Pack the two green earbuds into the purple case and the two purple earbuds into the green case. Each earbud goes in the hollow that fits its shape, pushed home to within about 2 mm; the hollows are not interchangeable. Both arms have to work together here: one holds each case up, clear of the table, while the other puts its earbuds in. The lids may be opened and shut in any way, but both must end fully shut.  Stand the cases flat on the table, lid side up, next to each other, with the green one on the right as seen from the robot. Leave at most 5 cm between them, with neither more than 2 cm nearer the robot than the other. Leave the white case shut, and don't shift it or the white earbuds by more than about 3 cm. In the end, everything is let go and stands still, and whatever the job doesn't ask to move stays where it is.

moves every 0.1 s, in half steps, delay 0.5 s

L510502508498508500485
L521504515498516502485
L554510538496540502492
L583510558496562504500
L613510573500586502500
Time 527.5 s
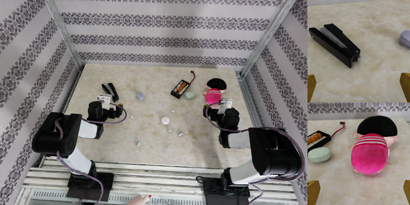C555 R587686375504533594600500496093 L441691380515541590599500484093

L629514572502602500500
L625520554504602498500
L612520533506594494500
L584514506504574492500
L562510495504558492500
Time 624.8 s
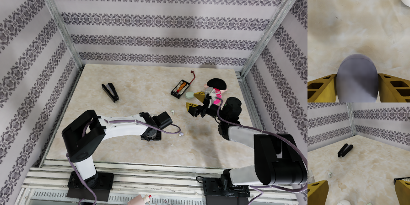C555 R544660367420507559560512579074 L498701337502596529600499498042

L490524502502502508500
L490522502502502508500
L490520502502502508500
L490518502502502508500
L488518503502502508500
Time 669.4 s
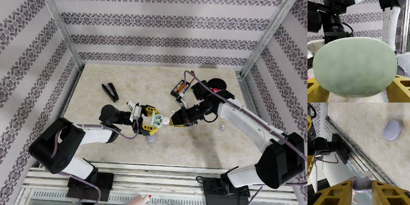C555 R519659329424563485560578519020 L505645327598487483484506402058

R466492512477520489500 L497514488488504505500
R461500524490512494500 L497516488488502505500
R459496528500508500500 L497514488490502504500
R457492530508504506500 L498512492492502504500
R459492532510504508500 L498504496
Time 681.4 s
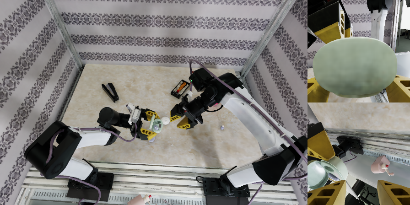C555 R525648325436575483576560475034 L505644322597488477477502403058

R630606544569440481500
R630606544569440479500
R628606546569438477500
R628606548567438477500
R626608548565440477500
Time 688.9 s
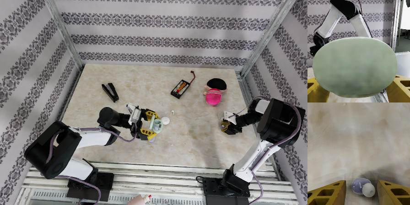C555 R596710352444583508517502598034 L505645322597488477477502403058

R498498498500500500495
R500496498500500500495
R500496500500500500495
R500496500500500500495
R500496500500500500495
R500496500500500500495
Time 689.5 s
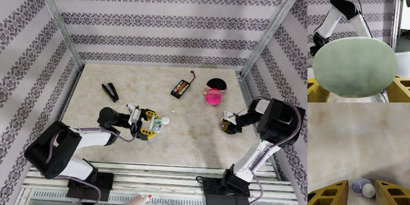C555 R596710352444583508517502598028 L505645322597488477477502403058

R500496500500500500495
R500496500500500500495
R500496500500500500508
R500484500
R500472500
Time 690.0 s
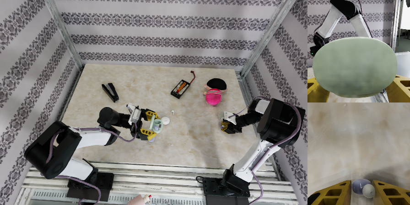C555 R596710352444582508517502598022 L505645322597488477477502403058

R500454502498506500500
R504438508496510498500
R507440516486526499500
R509452518474538499500
R507466516460554500500
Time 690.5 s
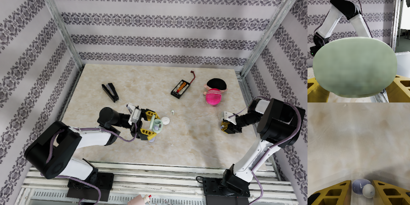C555 R596710352444582508517502598022 L505645322597488477477502403058

R507472516452564500500
R511476520440580499500
R517480521432592497500
R519488521426602495500
R519498519420606496500
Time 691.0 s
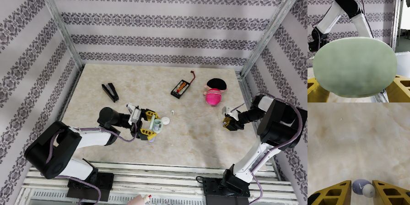C555 R596702354444582509529509595022 L505645322597488477477502403058

R517510515418610496500
R517512517420612494500
R519516517422614492500
R521516521423616490500
R523522523425616487500
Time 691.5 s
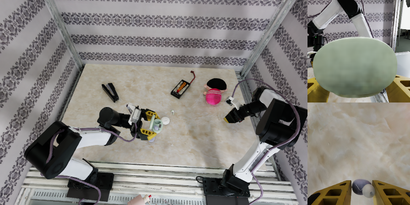C555 R598695359447584510569536562022 L505645322597488477477502403058

R521526523427618485500
R521532523429618483500
R521534523431618481500
R525538525435620479500
R525540525437620479500
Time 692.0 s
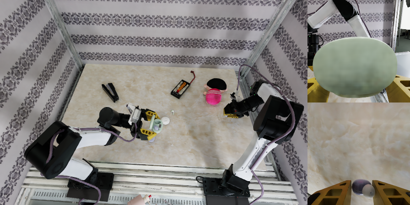C555 R599695363452588505587548487022 L505645322597488477477502403058

R525544521445602481500
R525548519455584480500
R523554511469554483500
R520560507481532485500
R520558507489516486500
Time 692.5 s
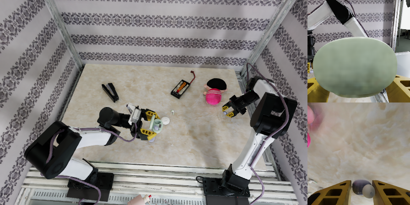C555 R600698368459591500548521415022 L505645322597488477477502403058

R518560507493508486500
R518552503493502488500
R518546503495500488500
R518538503495500488500
R516536503495500488500
